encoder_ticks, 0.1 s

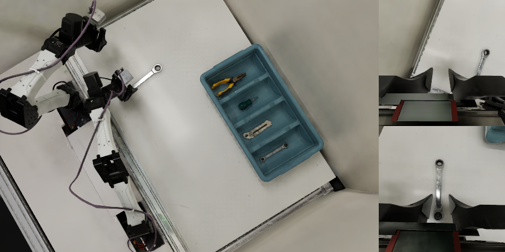R joints 76 150 135 -43 54 50, 261 234 67, 86 10 -50, 14 -99 3, 46. L joints 32 60 45 -31 7 6, 249 447 144, 64 27 -72, 39 -92 1, 47. Camera 294 -176 1340, 6 10 -99, 85 -52 0
2914,3760,3587,1556,2659,2620,46,2417,2735,2556,1700,2126,2117,47

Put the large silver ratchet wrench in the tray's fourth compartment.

2902,3778,3600,1577,2651,2605,46,2417,2735,2556,1700,2126,2117,46
